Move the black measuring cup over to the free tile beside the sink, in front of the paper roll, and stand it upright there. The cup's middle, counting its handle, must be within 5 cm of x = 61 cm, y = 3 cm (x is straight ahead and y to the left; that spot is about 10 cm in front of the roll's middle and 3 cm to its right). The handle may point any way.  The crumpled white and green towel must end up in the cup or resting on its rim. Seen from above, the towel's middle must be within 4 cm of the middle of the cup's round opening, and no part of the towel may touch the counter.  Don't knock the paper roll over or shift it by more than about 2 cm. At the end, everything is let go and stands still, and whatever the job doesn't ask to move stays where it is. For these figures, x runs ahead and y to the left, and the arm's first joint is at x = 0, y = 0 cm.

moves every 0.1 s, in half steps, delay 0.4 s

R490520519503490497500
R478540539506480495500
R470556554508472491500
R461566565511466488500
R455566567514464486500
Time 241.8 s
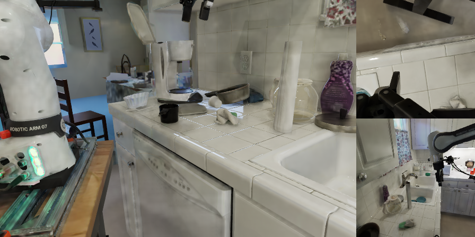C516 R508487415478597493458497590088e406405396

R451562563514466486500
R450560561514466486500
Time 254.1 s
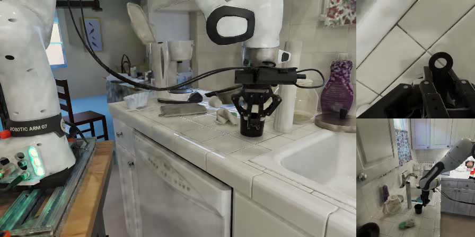C516 R550558418501599512403498523021e456421408

R514508504503498495490
R513508502
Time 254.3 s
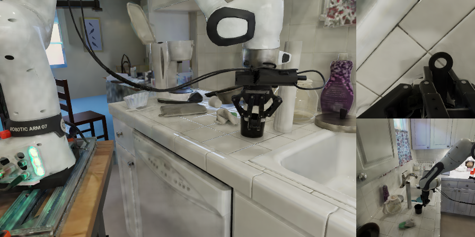C516 R550558418501599512403499523021e456421408

R508506501
R506504500
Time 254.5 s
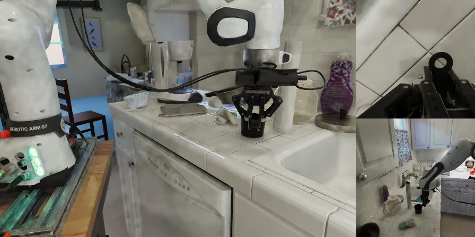C516 R551558418502599512403499522021e456421408

R501504502
hold
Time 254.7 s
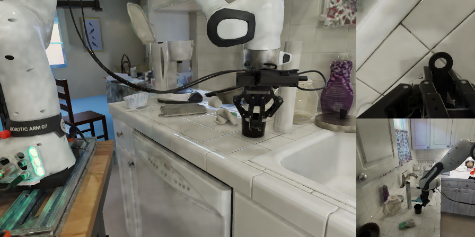C516 R551558418503599513402500522021e457421408

hold
hold
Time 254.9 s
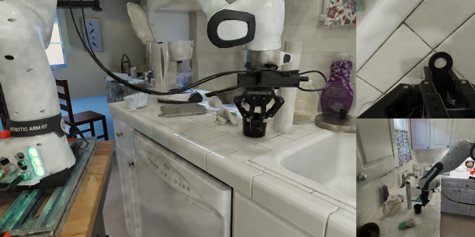C516 R552559418504599514402501522021e457422408

hold
hold
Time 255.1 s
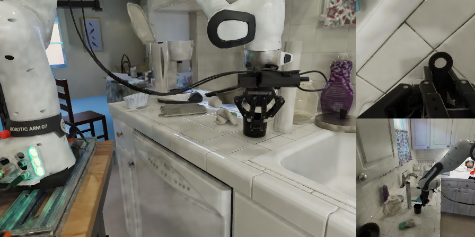C516 R552559418504599514402501522021e457422408

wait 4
R497502500500500500532
R497502500500500500532
R497502500500500500532
R498502501500500500530
R502494499500502500521
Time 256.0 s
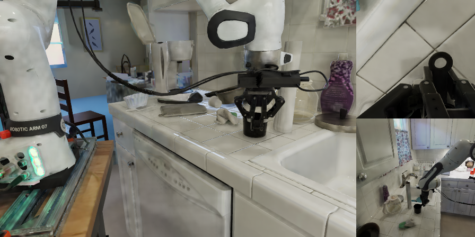C516 R553559418504599514402501522021e457422408

R503486497500502500511
R503482497
